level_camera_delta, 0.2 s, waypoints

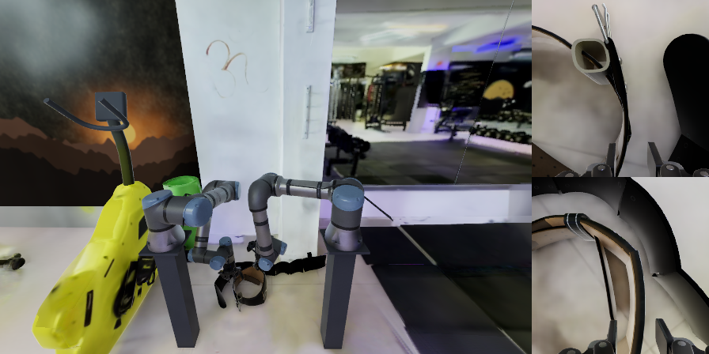R -73 1057 1102, -12 98 17, 60 -7 80, 37. L -249 1083 1018, 4 100 1, -98 4 -21, 30. Camera 1212, -1 34 94, 100 2 0

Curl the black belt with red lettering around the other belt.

R501513507500509502499 L502517504500506501499
